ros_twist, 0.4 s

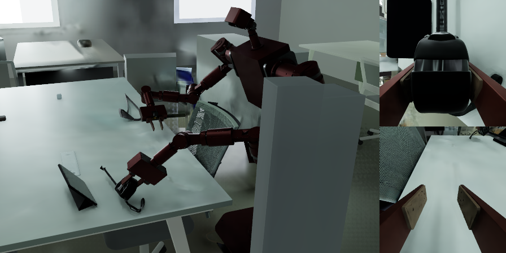R 441 -323 85, 0 85 -53, 100 0 1, 40. L 720 256 81, 66 -33 -68, -74 -11 -66, 44. Camera 978 1677 844, -32 -88 -34, -94 34 0

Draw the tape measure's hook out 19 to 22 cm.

right_twist: {linear: {x: 0.000, y: 0.000, z: 0.000}, angular: {x: 0.00, y: 0.00, z: 0.00}}
right_gripper: {position: 0.040}
left_twist: {linear: {x: 0.015, y: -0.016, z: -0.025}, angular: {x: 0.01, y: 0.03, z: 0.00}}
left_gripper: {position: 0.030}
